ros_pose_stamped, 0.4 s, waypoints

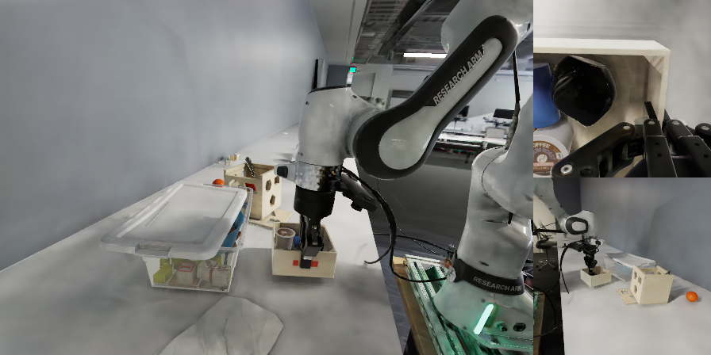R 379 129 54, -1 1 -100, -26 97 1, 5. Camera 356 619 379, 23 -93 -30, -96 -26 8
pose: {position: {x: 0.3787, y: 0.1290, z: 0.0540}, orientation: {x: 0.131, y: -0.991, z: -0.006, w: 0.004}}
gripper: {position: 0.0052}

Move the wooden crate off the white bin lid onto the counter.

pose: {position: {x: 0.3874, y: 0.1305, z: 0.0338}, orientation: {x: 0.125, y: -0.992, z: 0.000, w: -0.005}}
gripper: {position: 0.0000}
